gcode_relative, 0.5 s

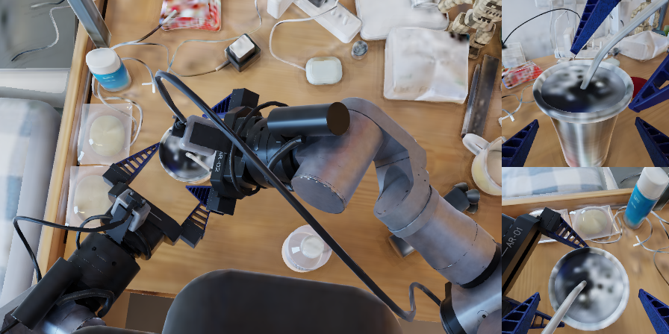R 319 97 135, 6 68 -73, 100 -8 0, 103. L 301 120 79, 86 -48 -18, -48 -87 0, 103. Camera 144 0 1119, 16 2 -99, 13 -99 0

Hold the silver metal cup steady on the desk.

T1 G91 G1 X0.5 Y5.6 Z-5.9
T2 G91 G1 X7.3 Y-4.3 Z-2.6
